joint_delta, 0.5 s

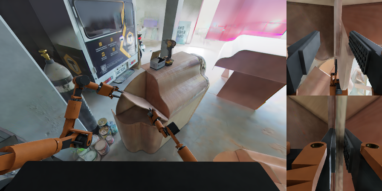R joints 118 -92 -120 -74 -14 37 -21, 618 -62 36, 89 20 -41, 45 -56 70, 8. L joints -124 -95 99 -94 -29 91 -58, 660 195 186, 43 -56 -71, 43 -56 71, 41. Torso joints 142. Base. Camera 51 1 737, 74 0 -68, 0 -100 1

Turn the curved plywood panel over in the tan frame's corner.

R494446558327499749436492 L404557457580435532525499 B500500500
